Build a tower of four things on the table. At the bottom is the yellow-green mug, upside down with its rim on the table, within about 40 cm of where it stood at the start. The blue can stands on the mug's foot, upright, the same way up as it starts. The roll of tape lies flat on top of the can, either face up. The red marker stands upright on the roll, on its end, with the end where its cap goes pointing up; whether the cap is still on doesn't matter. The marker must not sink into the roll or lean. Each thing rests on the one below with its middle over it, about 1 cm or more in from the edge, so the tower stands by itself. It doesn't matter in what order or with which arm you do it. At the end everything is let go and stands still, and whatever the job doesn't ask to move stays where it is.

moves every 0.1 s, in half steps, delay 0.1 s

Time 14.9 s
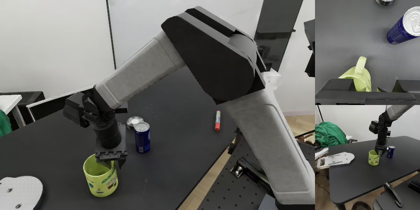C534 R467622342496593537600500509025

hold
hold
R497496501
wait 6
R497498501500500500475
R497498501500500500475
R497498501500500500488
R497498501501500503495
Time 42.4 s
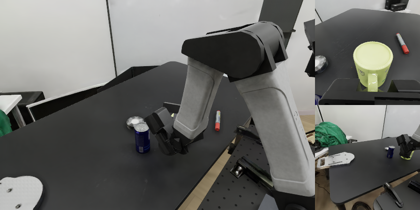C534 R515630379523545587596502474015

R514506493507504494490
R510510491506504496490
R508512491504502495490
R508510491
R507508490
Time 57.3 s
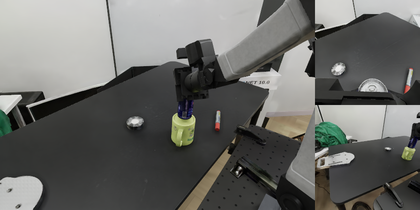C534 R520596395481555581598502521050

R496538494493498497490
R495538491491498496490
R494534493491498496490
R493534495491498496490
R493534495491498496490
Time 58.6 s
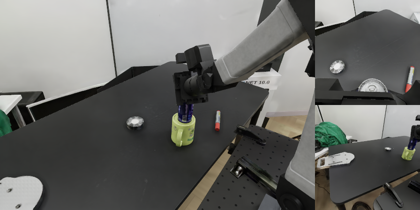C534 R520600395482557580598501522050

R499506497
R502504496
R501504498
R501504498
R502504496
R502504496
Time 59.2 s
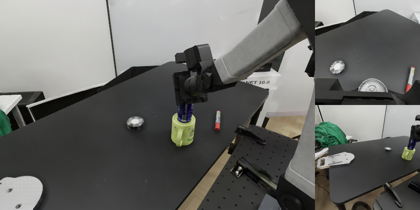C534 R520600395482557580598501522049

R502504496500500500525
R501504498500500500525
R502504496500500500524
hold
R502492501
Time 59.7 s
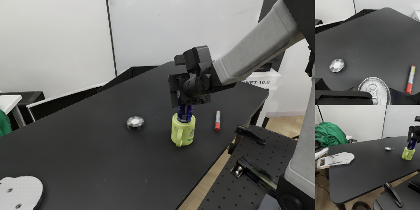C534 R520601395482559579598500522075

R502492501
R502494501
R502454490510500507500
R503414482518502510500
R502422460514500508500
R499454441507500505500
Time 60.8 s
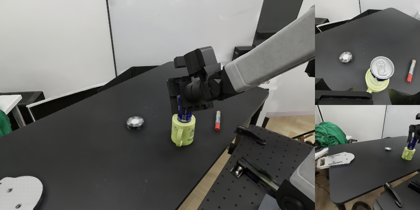C534 R517598379478559578596501527075

R456528461493502497500
R455526472494502498500
R449534487493498497500
R439532505493496497500
R436520518496496500500
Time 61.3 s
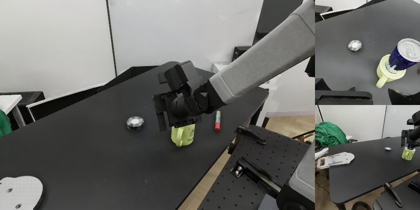C534 R508607370476566572595499533075

R427508538498494504500
R426506551498492504500
R435506546498492504500
R437510551495486502500
R438516558494482499500
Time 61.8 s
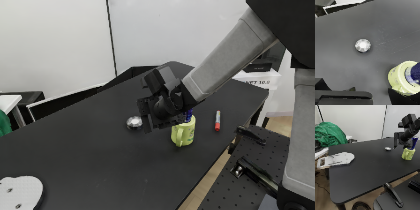C534 R496612375473569567593500537075

R449512554496484500500
R457514560496482498500
R465518572494482498500
R473512563496486498500
R479514565496486498500
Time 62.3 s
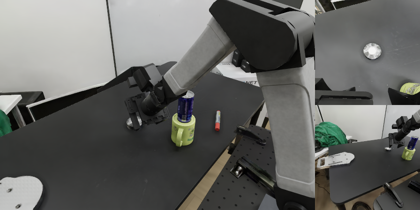C534 R486617385467573560588501548075

R477518569494482498500
R480512561498486499500
R486514557498488499500
R488514554497488497500
R484516558498488499500
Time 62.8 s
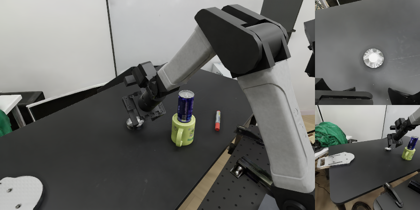C534 R482621393463576554584501555075

R488518554498492499500
R492516544
R492516538
R494512534501498498500
R497512533
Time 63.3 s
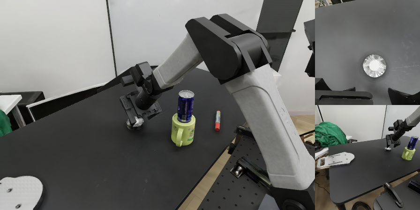C534 R479625399461577551581502559075

R498510534
R501510533
R501512533500500500500
R503508528
R505506524
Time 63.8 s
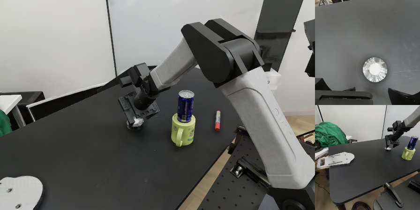C534 R477627402461577550580502560075

R506502522
R506502522
R506502522
R506502522
R508502517
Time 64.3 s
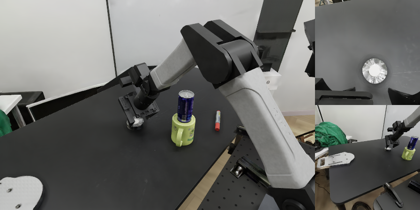C534 R477627403461577550580502560075

R504500510
hold
hold
hold
hold
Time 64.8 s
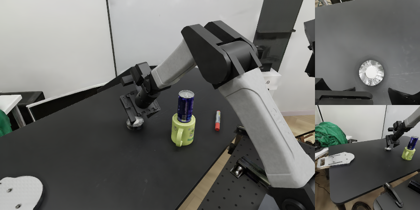C534 R478628405461577550580502559075

hold
R497518503
R493536506
R487548516
R482544523
R481526524
R480506526
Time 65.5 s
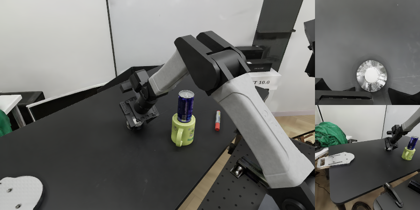C534 R477636407462579549580502559075

R479498528
R481498524
R487504516
R494508508
R495508507
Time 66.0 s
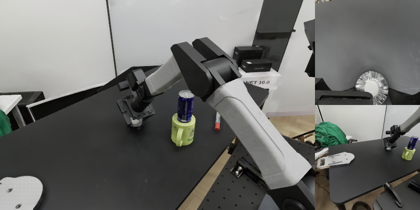C534 R473637412461577551580502559075

R492504509
R490502513
R491500511
R495500507
hold
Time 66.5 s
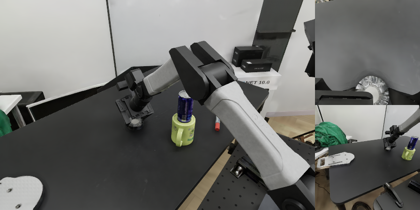C534 R471637414461577550580502559075

hold
R500504500
R498504499
hold
hold
hold
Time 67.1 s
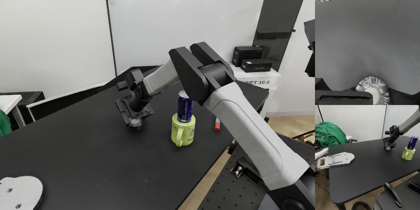C534 R471638414461577550580502559075

hold
R500500500502500501460
R500500500502500501460
R501500498500500500460
R501500498500500500460
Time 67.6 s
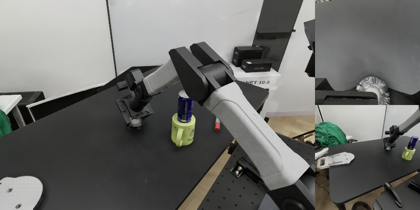C534 R471638414461577550580502559069

R501500498500500500460
R495454507506500502490
R490408513510500507490
R496366514514500508490
R501322513517500512490
R497336516519500512490
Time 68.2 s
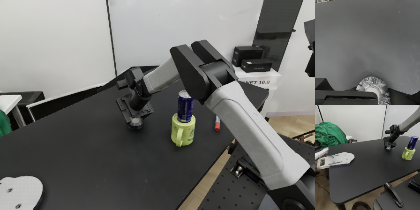C534 R472634413461578550580502560069

R517338507517502512490
R544360488508502506490
R573378472502504501490
R582376470502504501490
R580368471504504502490
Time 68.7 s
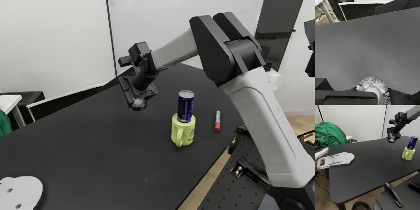C534 R477611412460574553581501559069

R573362470504504502490
R567354470506502502490
R564350468506502502490
R571360467506502502490
R577368468507504503490
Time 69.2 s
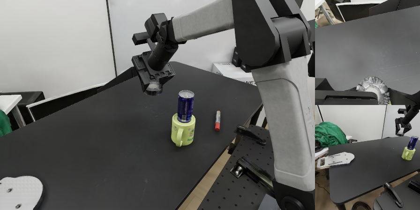C534 R492590405463577552583501556069

R581400469507504503490
R587430465506502502490
R580464460500502500490
R575492458
R565500460498500499490
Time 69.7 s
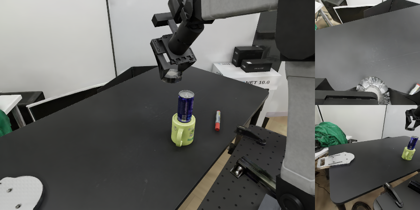C534 R508578401465577554585501553069

R554496464
R543484475506498502490
R529476482507498503490
R521480487507498503490
R514488488507500503490
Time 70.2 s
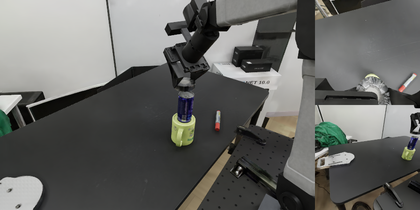C534 R517582396467579551585502553069

R514492488506500502490
R514492488
R512488492507500503490
R512488492507500503490
R513490490507500503490
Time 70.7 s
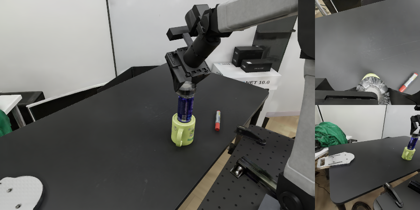C534 R518586395466579551584502554069

R512484492507502503490
R510476491507502503490
R509472493507502503490
R509472493506502502490
R507472494507502503490
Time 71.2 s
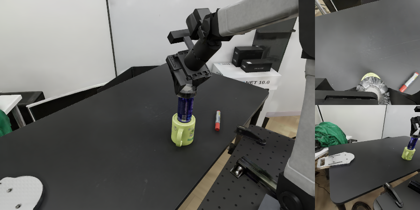C534 R519587395466579551584502554069

R507472494507502503490
R506476496506500502490
R505486498
hold
hold
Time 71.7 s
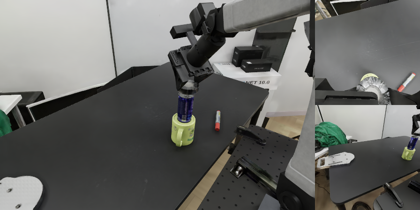C534 R520584394465577554585501553069

R499504497
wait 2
R494508498
R491512496
R488514497
R491514501
R491516501
R492516499
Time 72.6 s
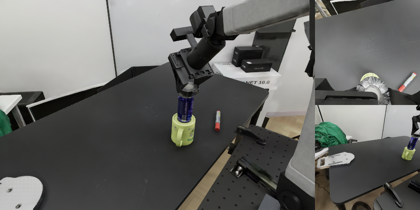C534 R520585394465577553585501553069

R492518499
R491518501
R491516501
R492514499
R492512499
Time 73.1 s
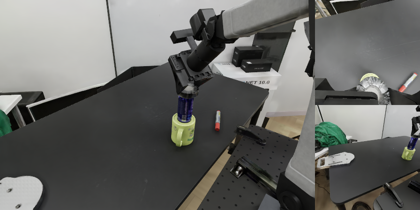C534 R520587394465577554585501553069

R492512499
R491512501
R491510501
R494510499
R494510499
R497510501
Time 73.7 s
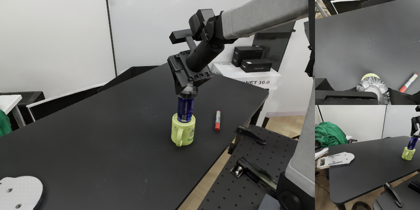C534 R519587394465577554584501554069

R499510502
R501510503
R499506502
R500506500
R500506500
